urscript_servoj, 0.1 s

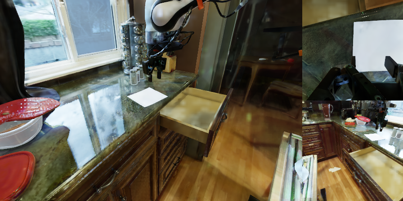R joints 0 23 11 -94 -5 119 14, 663 101 88, 0 0 -100, 6 100 0, 59. Camera 205 604 338, 61 -63 -48, -72 -69 0
servoj([-0.0073, 0.3969, 0.1834, -1.6460, -0.0831, 2.0699, 0.2522])
rq_move(84)

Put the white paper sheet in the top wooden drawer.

servoj([-0.0203, 0.4066, 0.1748, -1.6930, -0.0808, 2.1278, 0.2319])
rq_move(85)
